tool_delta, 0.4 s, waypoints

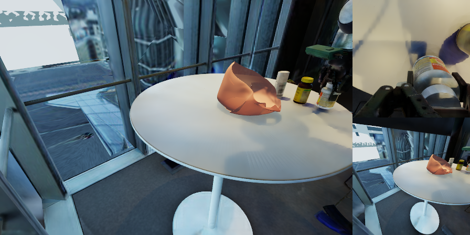R 570 268 607, -1 100 -1, 12 1 99, 56. Camera 328, -1 50 87, 100 3 0

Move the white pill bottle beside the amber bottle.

R497511512499499500460
